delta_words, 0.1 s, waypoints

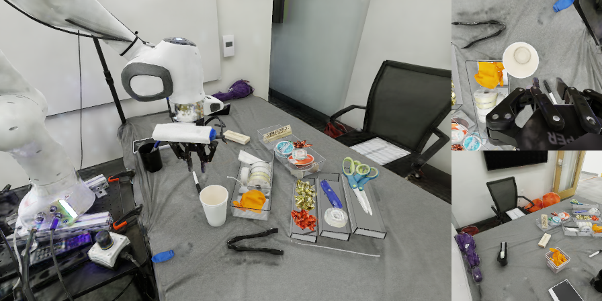R -109 425 538, -1 100 -1, -98 -1 20, 37. Camera 623, -3 57 82, 100 6 0

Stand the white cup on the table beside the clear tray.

R right 36 down 20 near 26 ccw 4 close 1
